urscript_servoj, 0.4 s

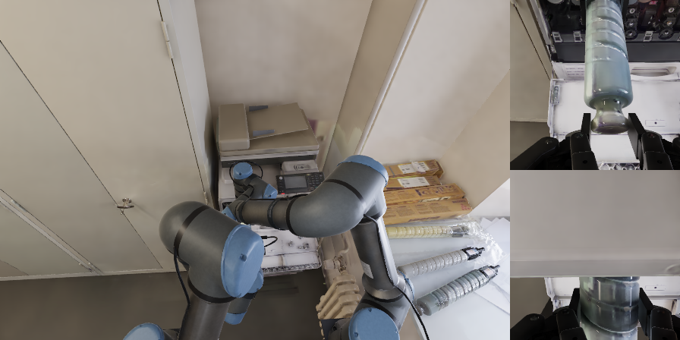R joints -46 -122 -100 -47 90 41, 532 33 13, 0 0 -100, 4 -100 0, 49. L joints -125 -122 -146 36 116 -29, 367 25 21, 70 3 -71, 4 -100 0, 36. Camera -106 16 983, 69 -3 -72, -5 -100 0
servoj([-0.7955, -2.1333, -1.7482, -0.8249, 1.5737, 0.7203]) # right
rq_move(112) # right
servoj([-2.1874, -2.1278, -2.5546, 0.6338, 2.0206, -0.5139]) # left
rq_move(152) # left

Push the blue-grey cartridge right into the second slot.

rq_move(50) # right
rq_move(254) # left
